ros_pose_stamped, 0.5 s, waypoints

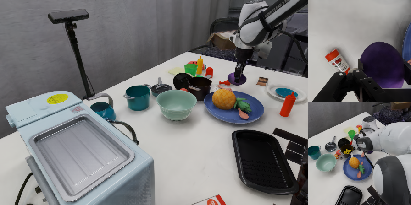R 581 -349 87, 1 -10 -99, -17 98 -10, 60. Camera 312 576 512, 57 -62 -54, -75 -66 -3
pose: {position: {x: 0.5810, y: -0.3486, z: 0.0873}, orientation: {x: 0.084, y: -0.995, z: 0.051, w: 0.001}}
gripper: {position: 0.0600}

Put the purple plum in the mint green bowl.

pose: {position: {x: 0.6325, y: -0.1520, z: 0.1424}, orientation: {x: 0.193, y: -0.979, z: 0.060, w: 0.021}}
gripper: {position: 0.0192}
